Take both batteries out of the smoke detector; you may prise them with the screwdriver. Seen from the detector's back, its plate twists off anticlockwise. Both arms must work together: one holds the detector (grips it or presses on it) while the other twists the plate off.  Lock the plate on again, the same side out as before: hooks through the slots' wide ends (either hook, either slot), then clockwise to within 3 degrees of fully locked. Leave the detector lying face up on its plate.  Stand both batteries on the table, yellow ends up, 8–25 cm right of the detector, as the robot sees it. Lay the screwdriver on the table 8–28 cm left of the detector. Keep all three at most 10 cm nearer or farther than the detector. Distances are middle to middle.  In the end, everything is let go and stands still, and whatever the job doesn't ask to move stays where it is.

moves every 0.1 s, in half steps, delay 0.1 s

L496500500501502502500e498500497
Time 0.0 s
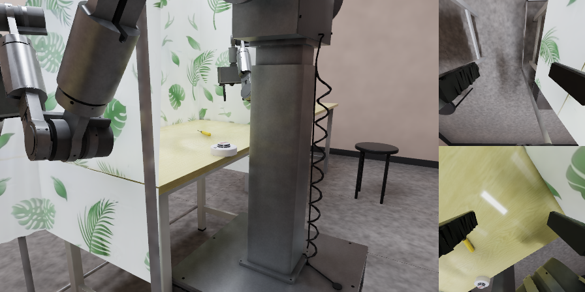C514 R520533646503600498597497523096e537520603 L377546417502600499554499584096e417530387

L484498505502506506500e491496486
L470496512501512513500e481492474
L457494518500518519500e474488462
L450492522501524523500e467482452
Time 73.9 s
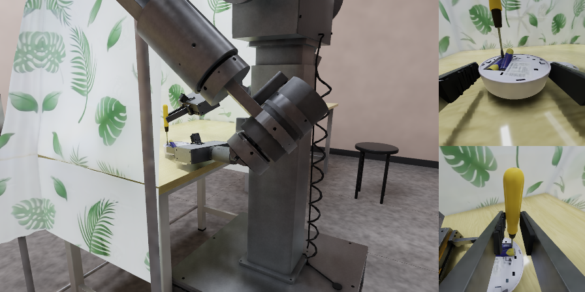C514 R453536500420538454449498586019e578540573 L466560497433509574574503567093e516527364

R499504503
R500506500
R500506500
R500504500
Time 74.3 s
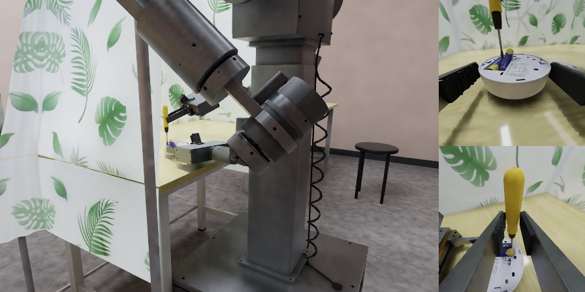C514 R453537501420538454449497586019e578540573 L466560497433509574574503567093e516527364

R500504500
R501506502
R501504502
hold
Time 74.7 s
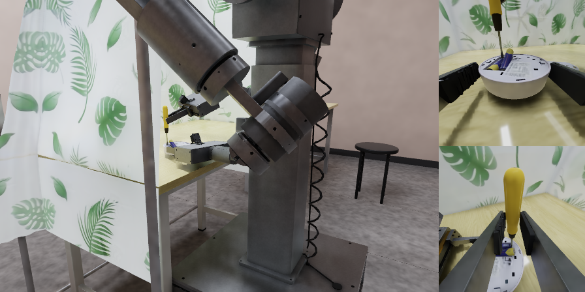C514 R453537501420538454449497586019e579541573 L466560497433509574574503567093e516527364

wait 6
R498504504493500497490
R494506506486500492490
R493506511481500488490
R492504517477500486490
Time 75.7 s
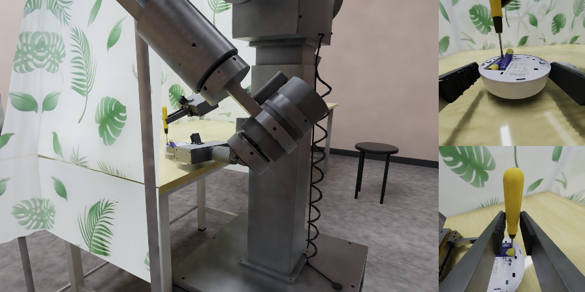C514 R452538502421538451449505586019e578541575 L466560497433509574574503567092e516527364

R490504518478502488490
R491504515481502488490
R492504514483500487490
R492504514483500487490
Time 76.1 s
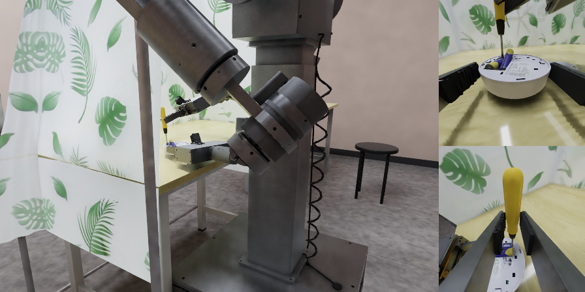C514 R450539505425537445450523584019e576540579 L466560497433509574574503567092e516527364

R495504510485500491490
R494504509486500492490
R496502505489500493490
R499500503492502495490
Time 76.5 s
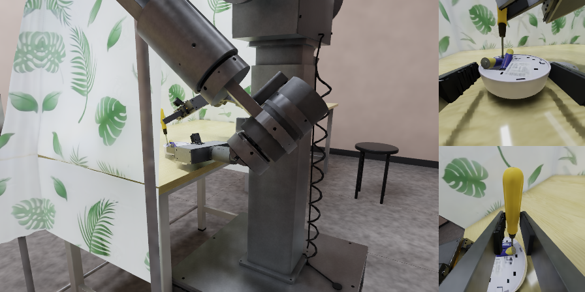C514 R449540507428536441452536580019e575540582 L466560497433509574574503567092e516527364

R502500499
R503500493 L502504499
R501494494
R501490497501500502490
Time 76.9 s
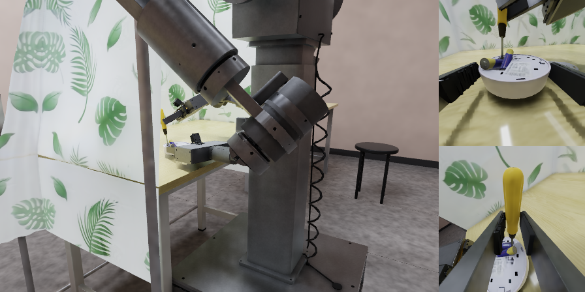C514 R449540507428535441453539580019e575540581 L466560497433509574574503567092e516527364

R502478496513500509490
R506468491522500512490
R507454484523500514490 L502504499
R509442480524498516490
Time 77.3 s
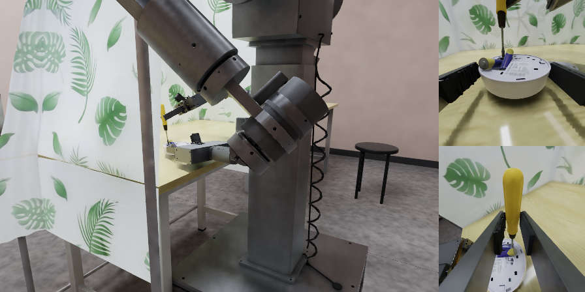C514 R450535506425537445451525584019e574540579 L466560497433509574574503567092e516527364

R508432495521498515490
R504428510517500513490
R500458507509502506490
R497488499
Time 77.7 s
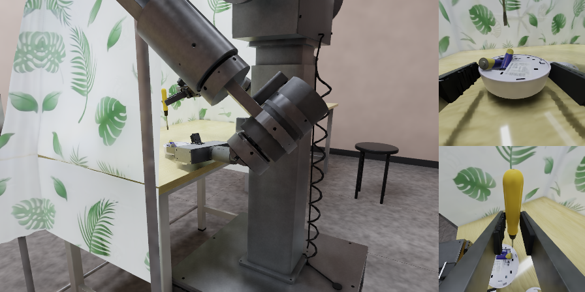C514 R452522505422538450449507586019e570539575 L466560497433509574574503567092e516527364

hold
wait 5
R500502500502498499490e498500501
R498506501507498500490e496498500
R492512503514496503490e492498498
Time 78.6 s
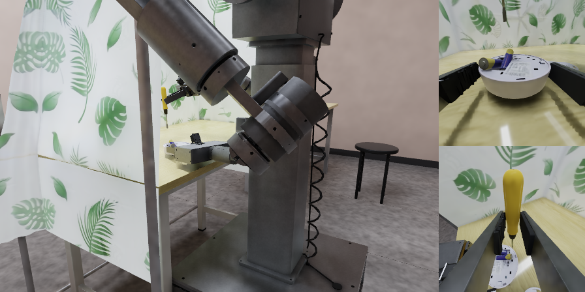C514 R451522505422539451449506586019e569539575 L466560497433509574574503567092e516527364

R488522500518492503490e487496494
R485528502525492503490e483494492
R483532503531490504490e477492491
R482536505534486502490e476492489
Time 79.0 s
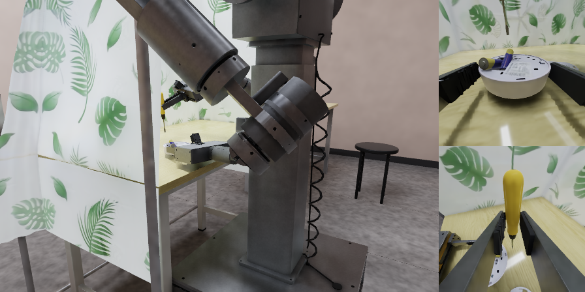C514 R448527506423545454444490583019e566538573 L466560497433509574574503567092e516527364

R480540506539484502490e473490487
R480540506541482505490e471488488
R481542507544480503490e470488486
R483544511548478501490e466484484
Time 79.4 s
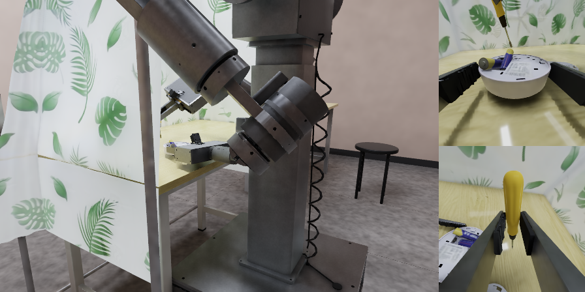C514 R444536507428557460435465567019e560535571 L466560497433509574574503567092e516527364

R483544511548474501490e466484484
R486544511549470500490e466482484
R490542514550468497490e465480482
R491538515549468495490e465480482
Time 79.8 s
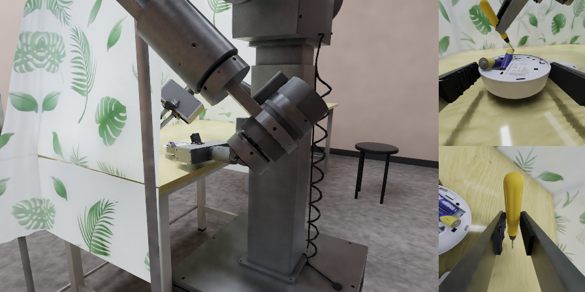C514 R441547510435571471424444534019e553532567 L466560497433509574574503567092e516527364

R495536518549466495490e467478481
R497534518548462493490e468478483
R498530520546462490490e467476481
R501526521543462489490e467476481
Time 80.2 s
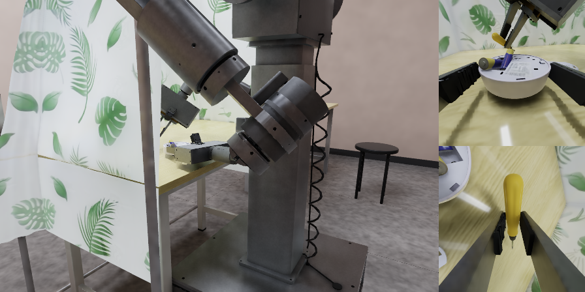C514 R440555515446582484418444489019e545527563 L466560497433509574574503567092e516527364

R505520518542462488490e470476483
R506518520539464487490e470476483
R506514520536464487490e474478485
R508510521534466486490e476478484
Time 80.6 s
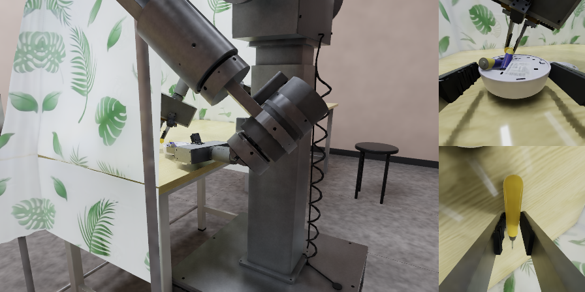C514 R441561520457590498423462450019e539522559 L466560497433509574574503567092e516527364

R509506518529468486490e479480485
R511504517526470486490e480480487
R511502517525472487490e483482487
R510500515520476487490e484484489
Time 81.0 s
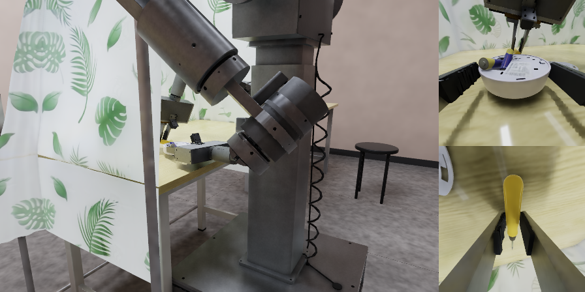C514 R443562524466593510435484426019e535518556 L466560497433509574574503567092e516527364

R507500512516480488490e486486490
R505498508514484491490e489488493
R506498506510490494490e492492495
R503500505504494495490e496496498
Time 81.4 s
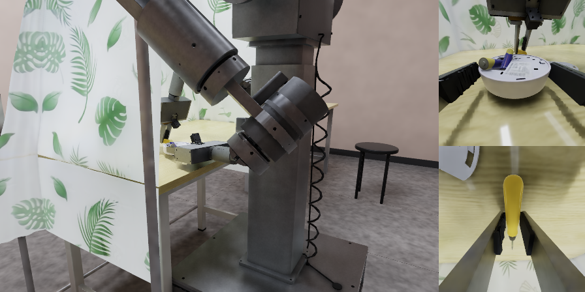C514 R445562527471594517445498416019e532515554 L466560497433509574574503567092e516527364

Re499498498
hold
hold
hold
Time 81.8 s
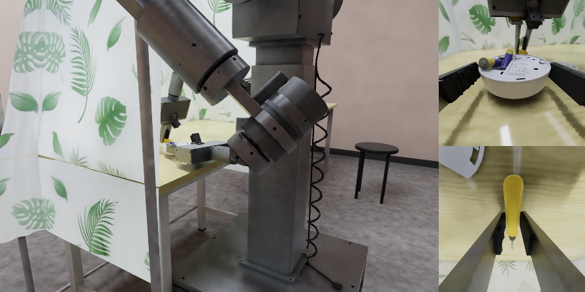C514 R445562527472594517446500416019e532515554 L466560497433509574574503567092e516527364

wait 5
R502512499
R500524500
R500516500
R500510500
R500512500e493502519
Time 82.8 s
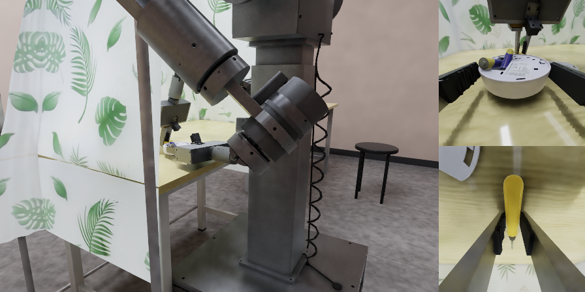C514 R445565527472594517447500415019e532515554 L466560497433509574574503567092e516527364

R501510502e491502523
R499506506
R500502500500500500514
R501502502500500500512
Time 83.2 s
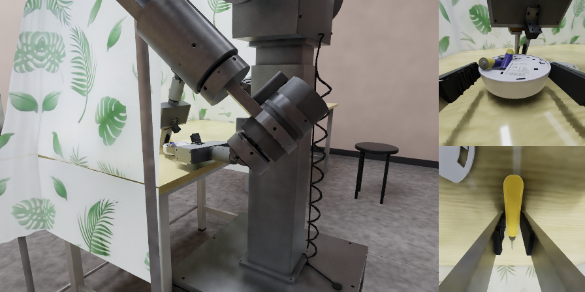C514 R445567527472594517447499415023e531515557 L466560497433509574574503567092e516527364

hold
hold
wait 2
R500486500
R500472500
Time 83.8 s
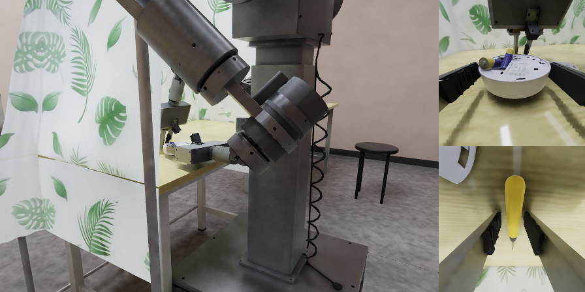C514 R445567527472594517447500415031e531515557 L466560497433509574574503567092e516527364

R502448492496508498500
R505430482491516494500e462464496
R506426472487520491500e458454493
R506424472485522491500
